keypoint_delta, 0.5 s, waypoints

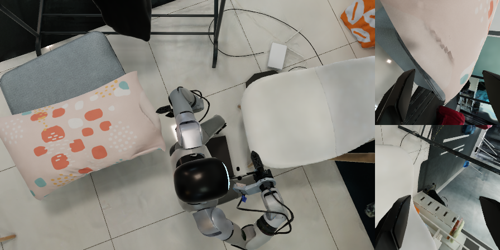R 240 1099 55, -18 54 82, -35 -81 46, 78. L -112 1359 273, -88 45 -12, -46 -89 3, 77. Camera 1878, 0 99 16, 100 0 0

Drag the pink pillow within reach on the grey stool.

R500500500500500500500500500 L499524493497480496489494500
